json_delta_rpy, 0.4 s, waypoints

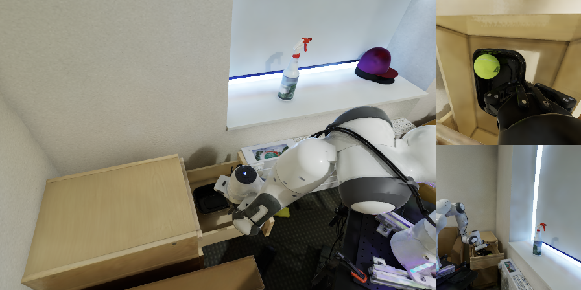R 608 43 -130, 17 -17 -97, -74 63 -24, 10. Camera 387 560 822, 35 -61 -71, -86 -51 1

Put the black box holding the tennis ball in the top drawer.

{"arm": {"position": {"x": 8.5, "y": -5.3, "z": -22.2}, "rotation": {"roll": 0.2, "pitch": -0.9, "yaw": -2.0}, "grip": 0.38}}
